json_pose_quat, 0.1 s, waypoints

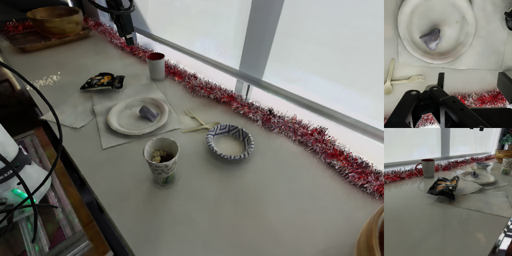R 424 68 274, 11 2 -99, 20 98 4, 70. Camera 132 -534 494, 52 53 -68, 73 -68 3
{"arm": {"position": [0.424, 0.068, 0.274], "rotation": [0.053, 0.101, 0.993, 0.014], "gripper": 0.070}}

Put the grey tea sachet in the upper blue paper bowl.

{"arm": {"position": [0.427, 0.044, 0.193], "rotation": [0.033, 0.296, 0.955, -0.003]}}
